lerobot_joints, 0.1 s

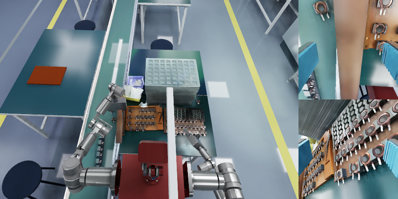R joints 75 -83 69 113 1 -33 -121, 371 -276 113, 84 33 -44, -15 -62 -77, 74. L joints -148 -97 124 -52 -31 111 -39, 482 259 162, -14 -2 -99, 10 -99 0, 67. Camera -107 18 1342, 53 1 -85, 3 -100 1
{"right_j1.pos": 74.9, "right_j2.pos": -83.0, "right_j3.pos": 69.2, "right_j4.pos": 113.4, "right_j5.pos": 0.5, "right_j6.pos": -32.8, "right_j7.pos": -121.2, "right_grip.pos": 100, "left_j1.pos": -148.3, "left_j2.pos": -96.8, "left_j3.pos": 123.6, "left_j4.pos": -51.6, "left_j5.pos": -30.8, "left_j6.pos": 111.1, "left_j7.pos": -38.9, "left_grip.pos": 90}

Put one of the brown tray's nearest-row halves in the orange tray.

{"right_j1.pos": 85.7, "right_j2.pos": -79.4, "right_j3.pos": 65.0, "right_j4.pos": 109.7, "right_j5.pos": 12.5, "right_j6.pos": -40.5, "right_j7.pos": -109.1, "right_grip.pos": 100, "left_j1.pos": -148.3, "left_j2.pos": -96.8, "left_j3.pos": 123.6, "left_j4.pos": -51.6, "left_j5.pos": -30.8, "left_j6.pos": 111.1, "left_j7.pos": -38.9, "left_grip.pos": 88}
